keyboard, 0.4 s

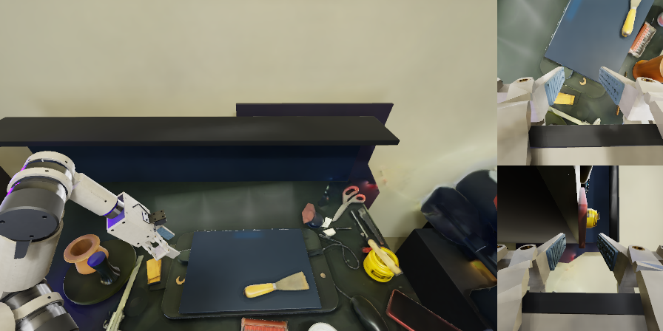R 542 671 111, -45 0 89, 0 -100 0, 46. L -195 494 307, 34 92 17, 47 -1 -88, 50. Base. Camera 676, 0 62 79, 100 0 0

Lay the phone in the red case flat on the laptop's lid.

R> a3 w10
